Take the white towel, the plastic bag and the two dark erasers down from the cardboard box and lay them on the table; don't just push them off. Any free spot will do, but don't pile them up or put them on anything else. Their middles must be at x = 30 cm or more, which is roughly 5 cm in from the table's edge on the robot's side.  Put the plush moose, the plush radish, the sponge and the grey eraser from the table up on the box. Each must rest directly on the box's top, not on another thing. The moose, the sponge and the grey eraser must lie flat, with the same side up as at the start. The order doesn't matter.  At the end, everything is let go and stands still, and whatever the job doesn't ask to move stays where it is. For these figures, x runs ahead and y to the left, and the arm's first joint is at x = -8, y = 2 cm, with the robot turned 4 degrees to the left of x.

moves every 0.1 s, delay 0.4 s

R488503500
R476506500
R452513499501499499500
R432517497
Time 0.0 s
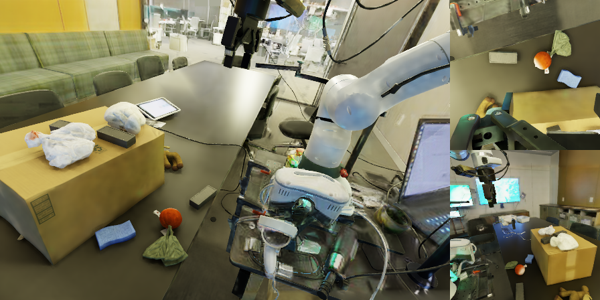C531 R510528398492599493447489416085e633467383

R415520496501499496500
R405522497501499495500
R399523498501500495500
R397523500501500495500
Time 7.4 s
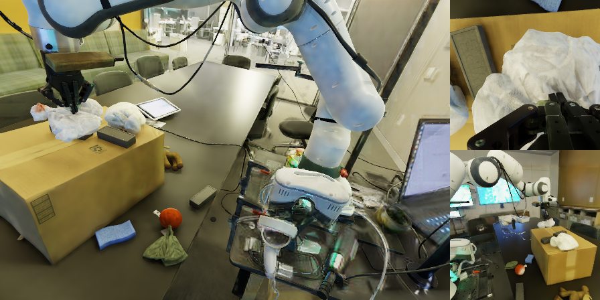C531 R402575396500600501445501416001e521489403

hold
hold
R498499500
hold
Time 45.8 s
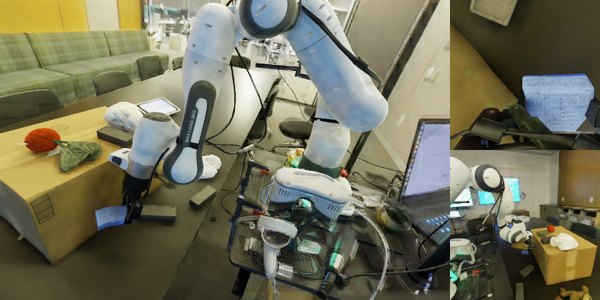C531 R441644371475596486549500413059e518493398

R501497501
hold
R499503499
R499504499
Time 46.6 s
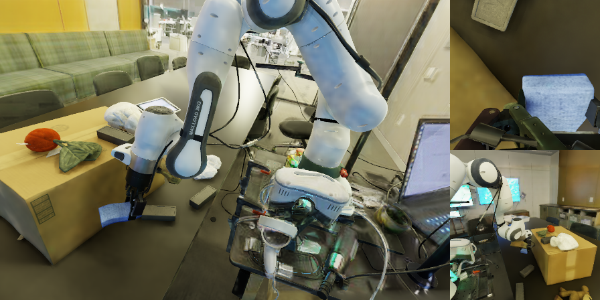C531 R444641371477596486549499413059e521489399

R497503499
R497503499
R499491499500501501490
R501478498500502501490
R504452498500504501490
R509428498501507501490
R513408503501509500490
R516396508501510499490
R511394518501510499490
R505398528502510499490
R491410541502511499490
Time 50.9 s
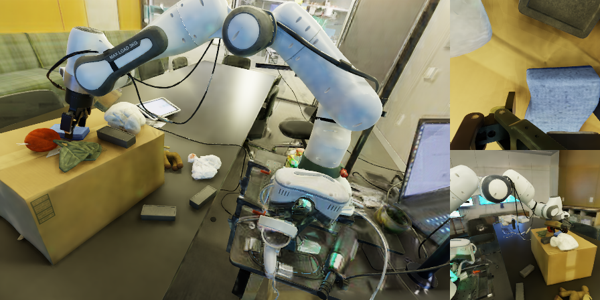C531 R382605421472596498506500400080e513506411

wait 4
R505487500
R509475501
R516451510500493497500
R525431519500487493500
R541422533501477489500
R551420543502471487500
R562433550503467486505
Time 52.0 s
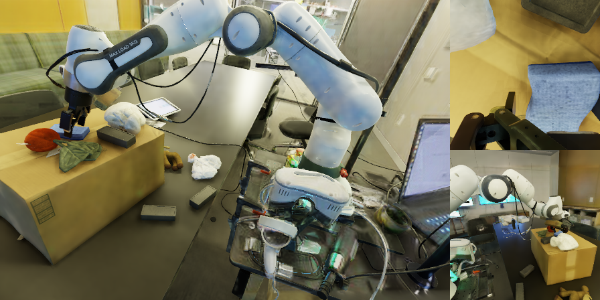C531 R381601422472596499506501400080e515503412

R569446551503466486505
R570460545504467486500
R570469539504468487500
R558479525503474490500
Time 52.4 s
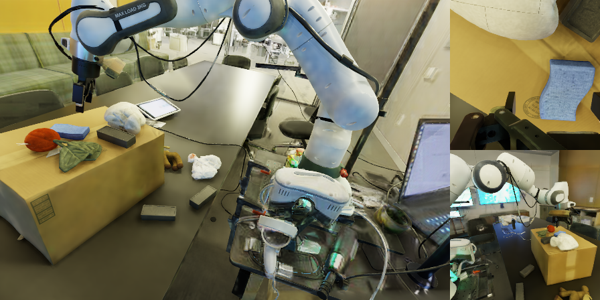C531 R392579435483599497528502404081e521494416

R547484513502479493500
R532490501501486495500
R523494494500490497500
R516497491499493498500
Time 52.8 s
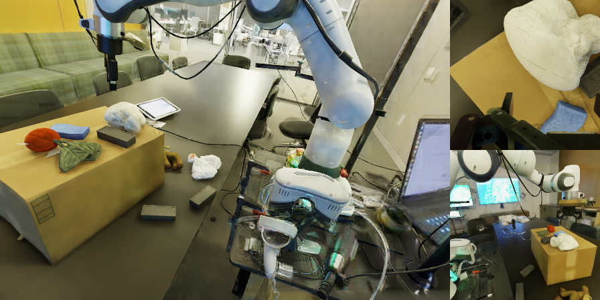C531 R409568452496600500553502415085e527486421

R513497491499494498500
R512497493499495499500
R511496494499495499500
R510496495499496499500
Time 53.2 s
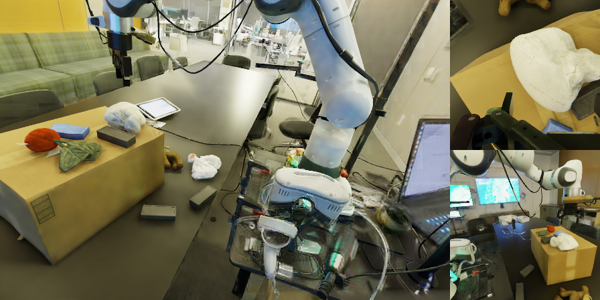C531 R414567454499600501560501420085e530483422

R508496496
R505498498
R502500499
hold
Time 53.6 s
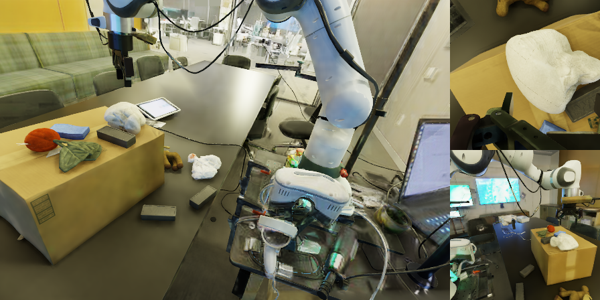C531 R416566453500600500562501422085e531481422

R498502500
R498501500
R497501500
R497501500
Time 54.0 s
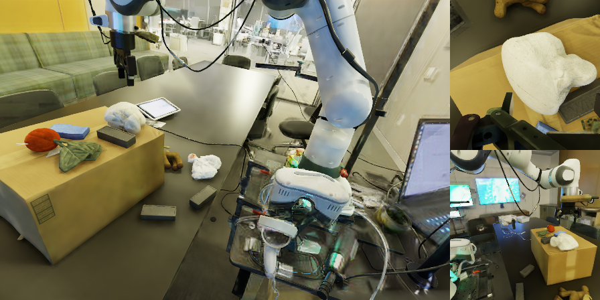C531 R418566452500600500564500423085e533480421

R497501500
R497501500
R497501500
R497501500
R497511499
R498522498500502501500
R498540497
R498554497500503501500
R498557498500503501500
R499555500501504501500
R498543502501503501500
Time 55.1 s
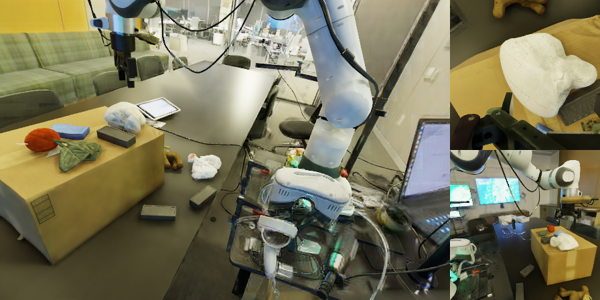C531 R418570452501600500564500423085e532481422

R499532503502503501500
R498520503502503501500
R498513503502503501500
R498507503503503501460
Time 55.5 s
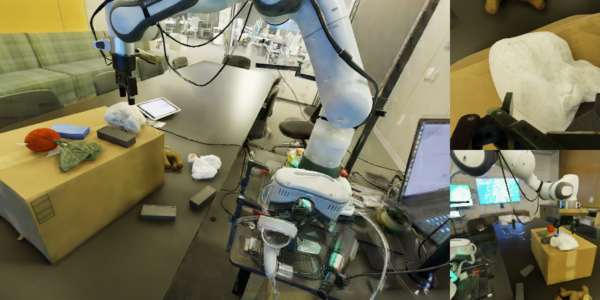C531 R418586451501600498563498423085e530484423

R498504503503503501460
R499503503503502501460
R499503503503502501460
R499503503503502501460
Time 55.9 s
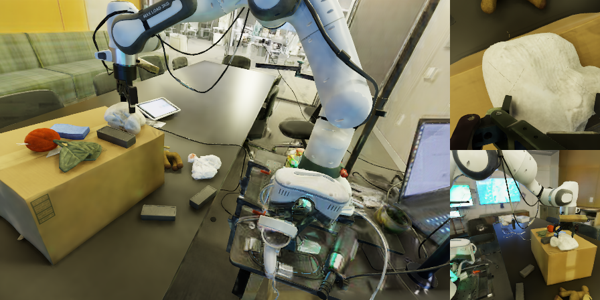C531 R418591451501600498563498422081e528486424

R499503503503502501460
R500503503503502500460
R501502502502501500464
R501501500501501500473
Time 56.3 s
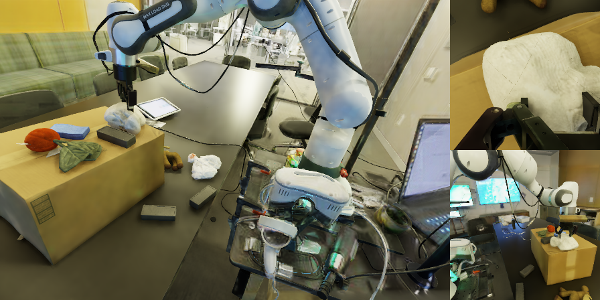C531 R417591451500600498563498422045e528486424

R501500500500500500482
R503501500500500499490
R503501500500500499491
R503488500500500499491
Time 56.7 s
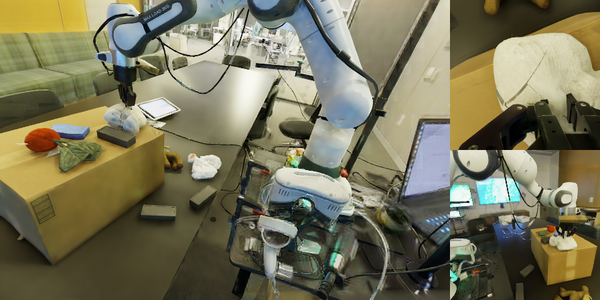C531 R417592451499600500562500421010e528486424

R503475500500500499491
R506455494500501499491
R510437487500502499491
R511439482500503499491
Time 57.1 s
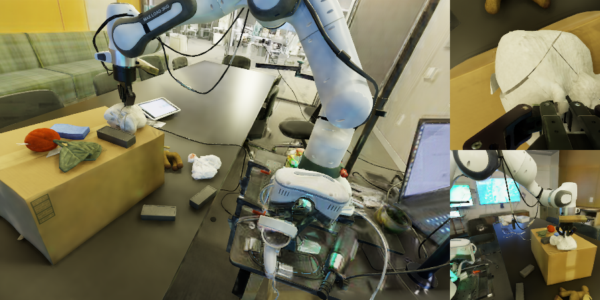C531 R417592451499600500561501421009e528486423

R512448478499503500491
R511468481
R509484486497501499491
R507493490497500499491
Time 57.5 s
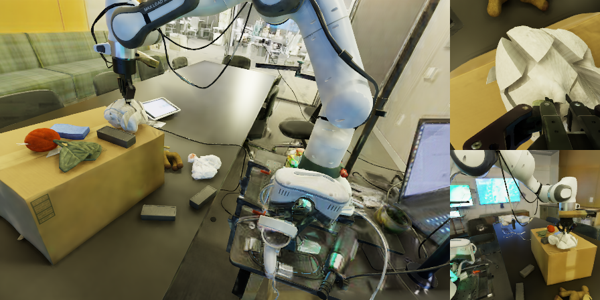C531 R418580451499600502560502420009e531482421

R505496493496500499491
R503495493497500499491
R502493494497500500491
R501493495
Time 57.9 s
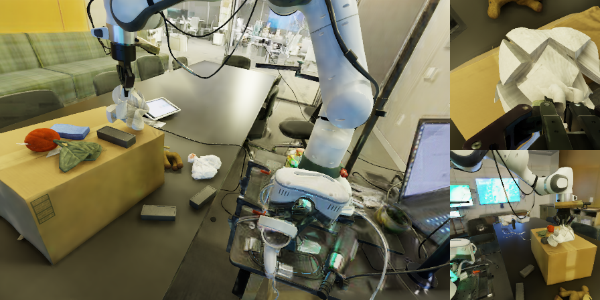C531 R420573448499600503559503419009e534477419

R501493496
R501495497
R500498499
hold
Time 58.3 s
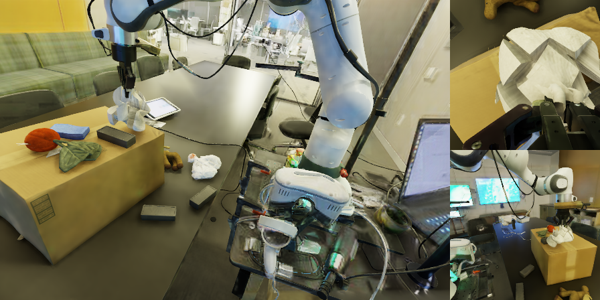C531 R420573447500600502558501419009e535477419

hold
hold
hold
hold
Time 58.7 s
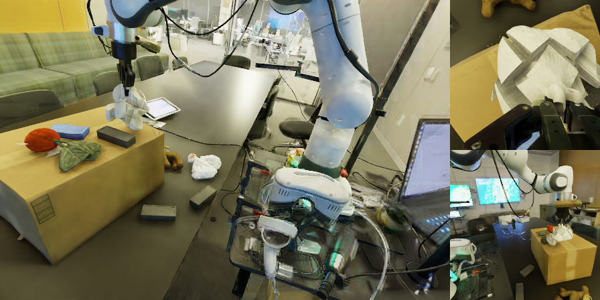C531 R421572446500600500558500419009e535476419

hold
hold
hold
hold
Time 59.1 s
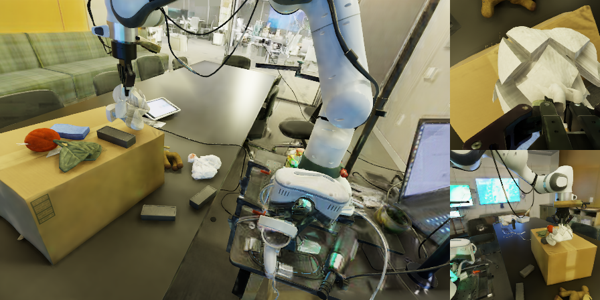C531 R421572446500600500559500419009e535476419

hold
hold
hold
hold
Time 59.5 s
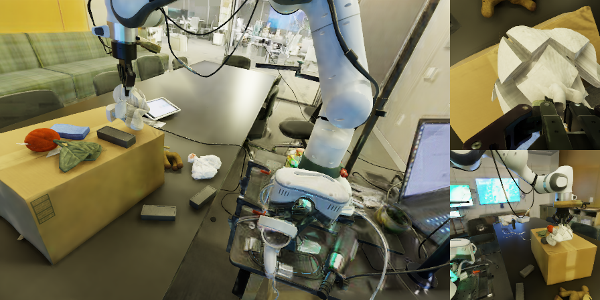C531 R421572446500600500559500419009e535476419

hold
hold
hold
hold
hold
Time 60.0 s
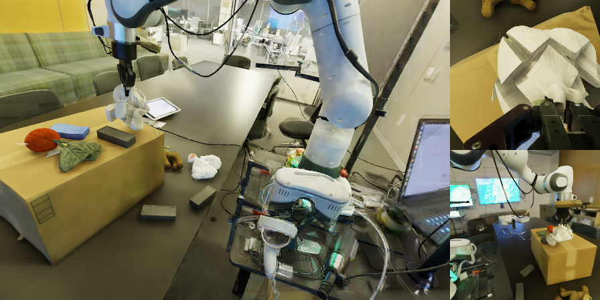C531 R421572446500600500559500419009e535476419

hold
hold
hold
hold
hold
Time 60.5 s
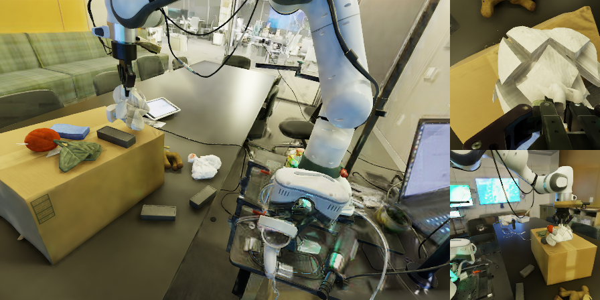C531 R421572446500600500559500419009e535476419

hold
hold
hold
hold
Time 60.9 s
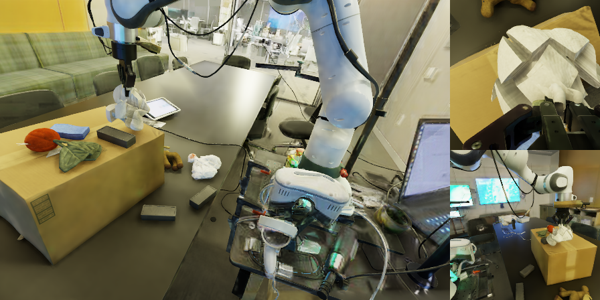C531 R421572446500600500559500419009e535476419

hold
hold
hold
hold
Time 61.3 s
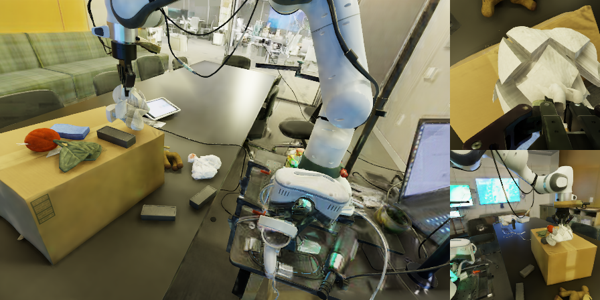C531 R421572446500600500559500419009e535476419

hold
hold
hold
hold
hold
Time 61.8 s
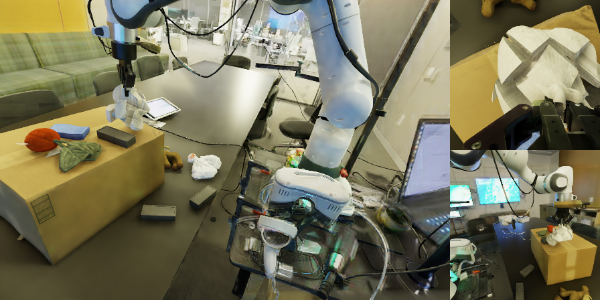C531 R421572446500600500559500419009e535477419

hold
hold
hold
hold
hold
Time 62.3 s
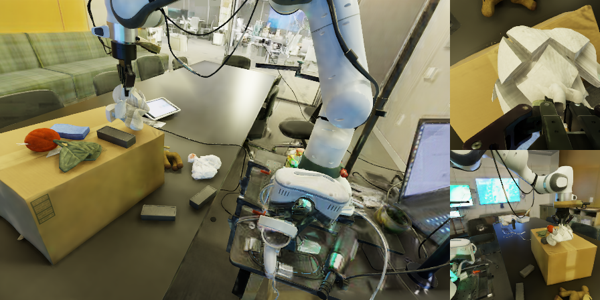C531 R420572446499600500559500419009e536476418

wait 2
R507496490500501500491
R513492481500503500491
R526484461500505500491
R540477445500508499491
R553473430501510499491
R562472423502511499491
R567478420503511500491
R570486421503512500491
R570499423503512500491
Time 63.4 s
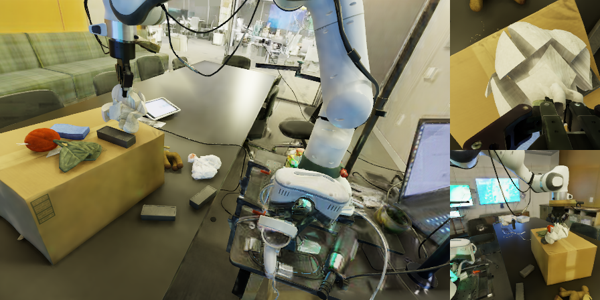C531 R424568433500600497556498417009e540471415

R568510425503513500491
R562525429503513501491
R557537433503513501491
R548551440503512501491
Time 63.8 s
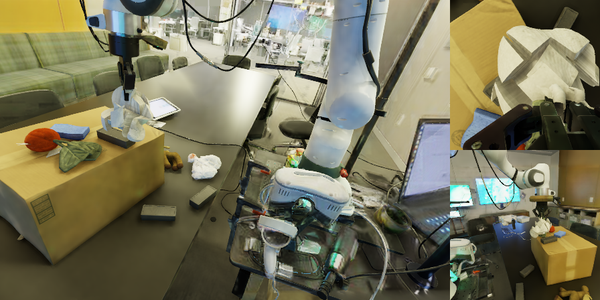C531 R437563408500600497549497413009e552462405

R540561446503512500491
R527570454503512500491
R515576459503512501491
R500583465503512501491
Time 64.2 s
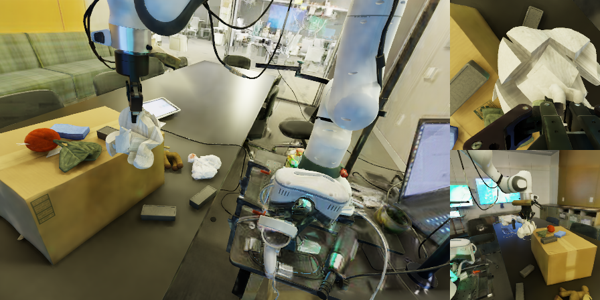C531 R450572384500600497540497409009e558458399

R491587469502511500491
R481589474502511500491
R472588478501511500491
R463586482502511500491
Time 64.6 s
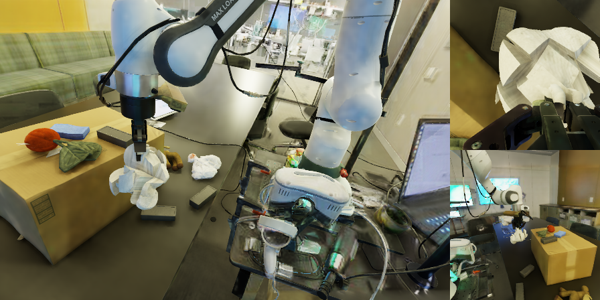C531 R455592369500600498531499405009e551462397

R459584485502510500491
R465577490502508500491
R472570493502506501491
R482562497503504501491
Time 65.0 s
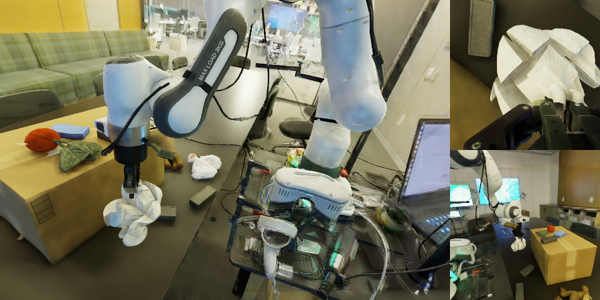C531 R451618361500600498521498402009e533475395

R489555499503502501491
R493544499503501501491
R495535499503501501491
R497525500503501501491
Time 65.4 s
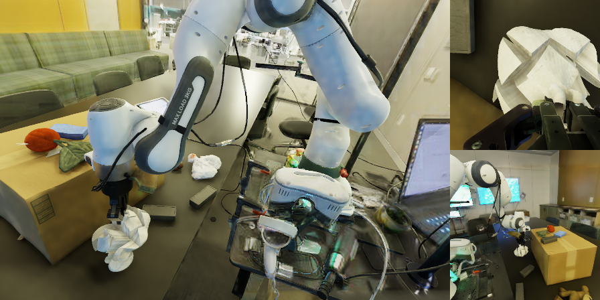C531 R443640359501600497515497401009e520491393

R497517500503501502491
R498509500503501502540
R499504501503501502540
R500501501503500501540
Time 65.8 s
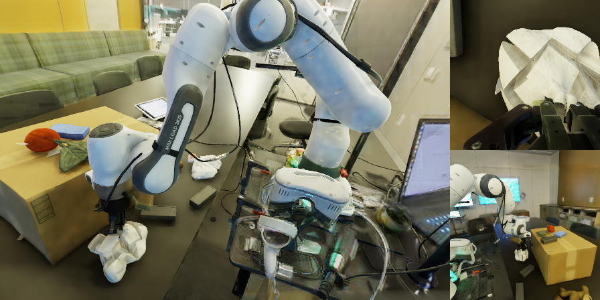C531 R442652358501600497514497401009e515501391

R501501501503500501540
R502501501503500501540
R503501501503500501534
R503501501502501500525
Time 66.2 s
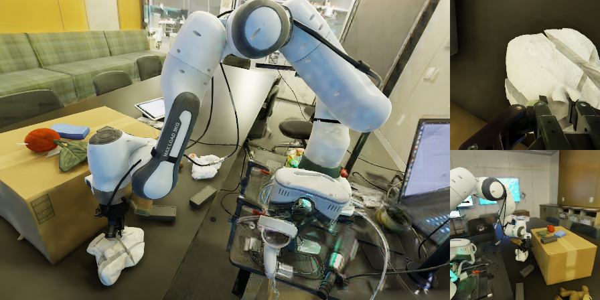C531 R441654358501600497514497401028e513504390

R502500501502501500517
R502500501501500500508
R502500502
R501499501
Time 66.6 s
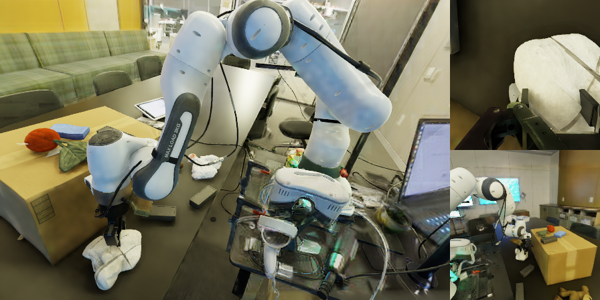C531 R441654358500600499514499401062e514504390

R501499501
hold
hold
hold
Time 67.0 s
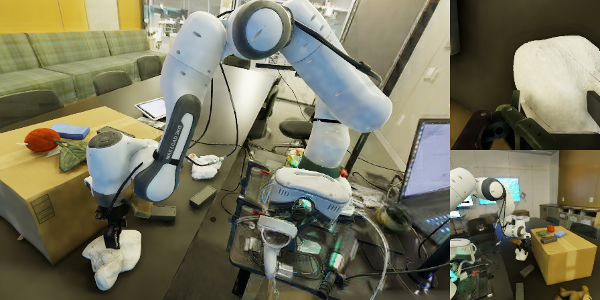C531 R441654358500600500514500401070e514504389

hold
hold
hold
hold
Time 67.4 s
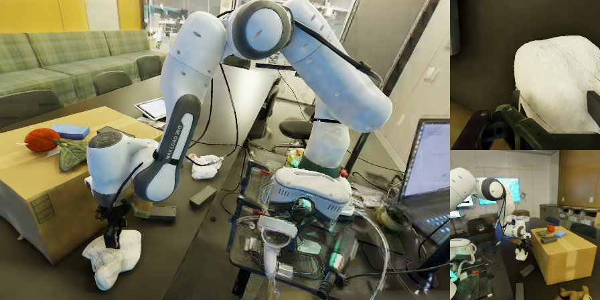C531 R441654358500600500514500401070e514503389

R502486500
R502474500
R501449506500502500500
R502427512500504499500
R503411525500508498500
R505404535499512498500
R505405543499513498500
R505409547499513497500
R502416550499513497500
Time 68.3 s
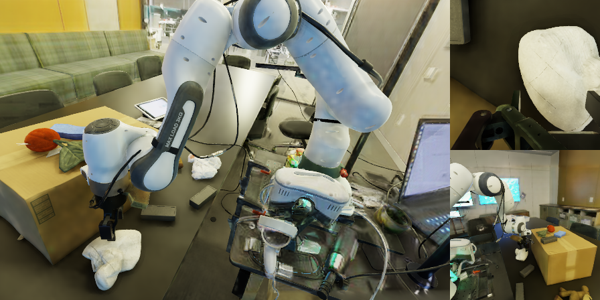C531 R437640361498600501511501401070e518494391

R497421552498512497500
R489431556497511498505
R482439560497511498505
R474447565497511498505
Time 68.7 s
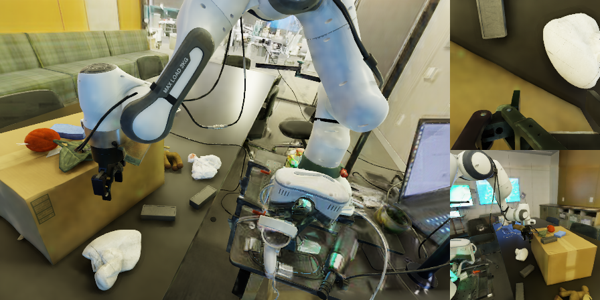C531 R434613376498600502495502400070e528479397

R469453568497511498500
R468460564497509498500
R468466559496508499500
R472478542496506499500
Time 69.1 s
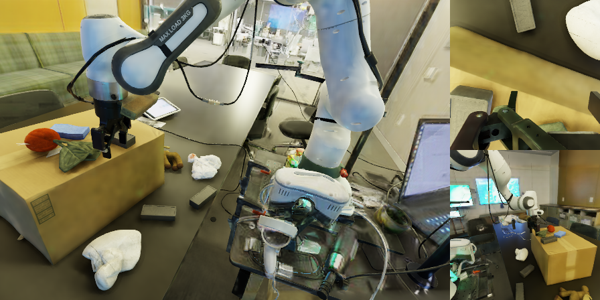C531 R429593396498600503481502402075e536472403

R477488528496503499500
R483498512496501498500
R488502501496499498500
R490503496496498498500
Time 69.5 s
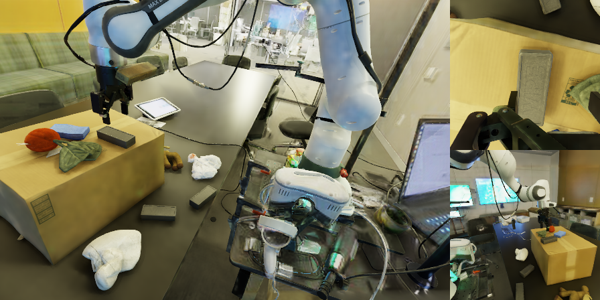C531 R422580417498600503469503405076e536473407

R492502495496498499500
R493501494496498499500
R494501494496497499500
R495501495497497499500
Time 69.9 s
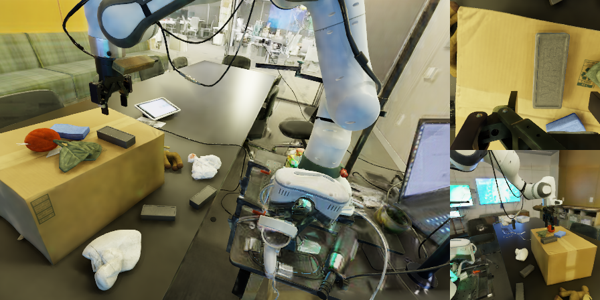C531 R419579421499600503466503406076e534475409

R496501497
R497501498
R499501499
hold
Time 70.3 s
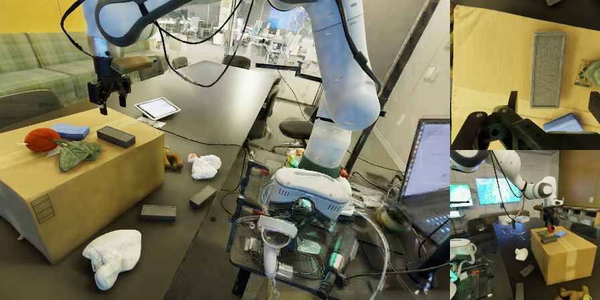C531 R418579420500600501468500405076e533476409

hold
hold
hold
hold
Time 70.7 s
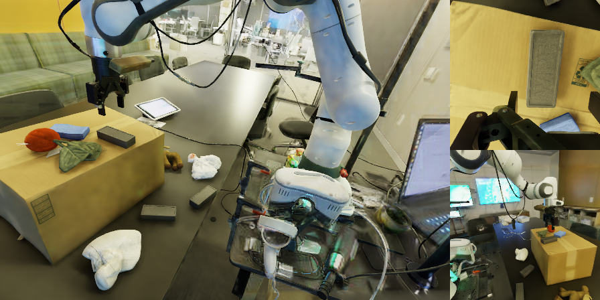C531 R417580420500600500469500405076e532477409

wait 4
R501509500500501500500
R501519501500502500500
R500538501500503500500
R499555501501505501500
R497560502501505501500
R498558503501504502500
R497545504502503502500
R497533504502503502500
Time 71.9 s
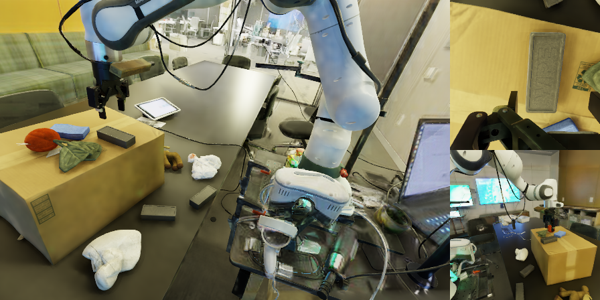C531 R418586419501600499468499405076e530479410

R497521503503503502500
R497514503503503502500
R497508503503503502460
R498505504503502502460
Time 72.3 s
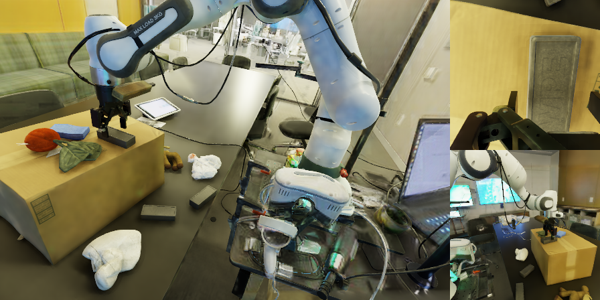C531 R418602419502600497467498406076e526484411

R498504504503502502460
R498504504503502502460
R498504504503502502460
R498504504503502501460
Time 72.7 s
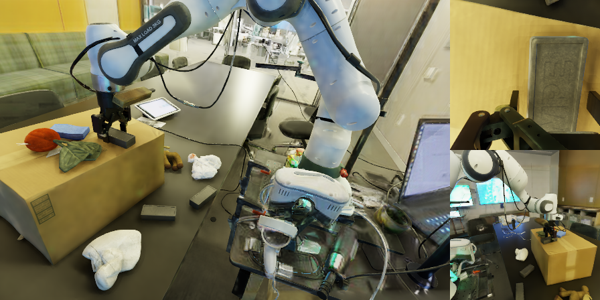C531 R418604419501600497467498406063e525486411

R499492503503502501460
R500479502502502501460
R512462500501498501490
R524447498501495500490
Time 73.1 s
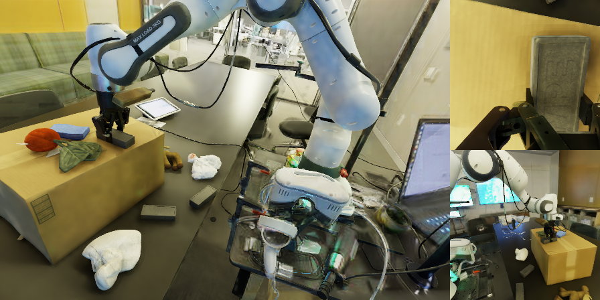C531 R417604420500600498466498406045e525486411

R534452497501494499490
R542462495500492498490
R537477496500493498490
R529489497499495498490
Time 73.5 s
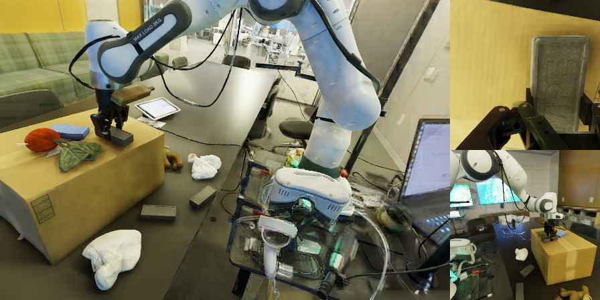C531 R416599420498600500465499406045e527483410

R519494498499496498490
R513496499499496499490
R509495499499497500490
R507494499499497500490
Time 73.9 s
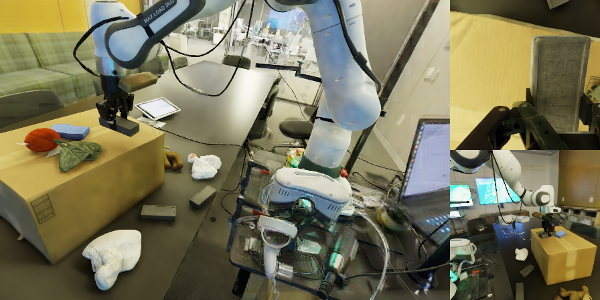C531 R423591419499600501469501405045e533476409

R505493499
R504494499
R502496499
R501499499
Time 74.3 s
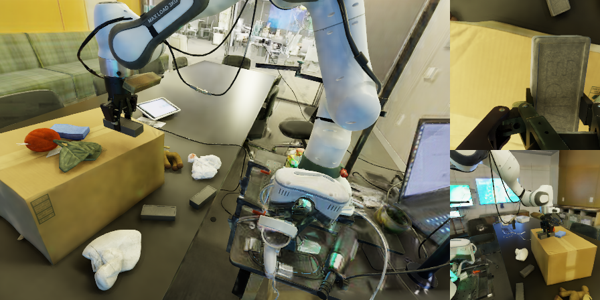C531 R426591419500600501470501405045e534474409

hold
R499502499
R499502499
hold
